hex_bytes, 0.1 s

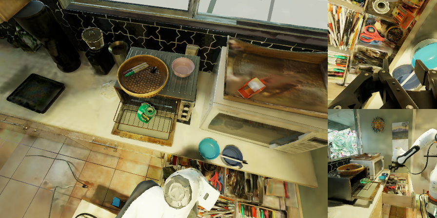R 154 718 45, 36 92 15, -13 -11 99, 44. Camera 882, 0 89 46, 100 0 0

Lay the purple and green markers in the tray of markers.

88091872D7D17F57C27FF
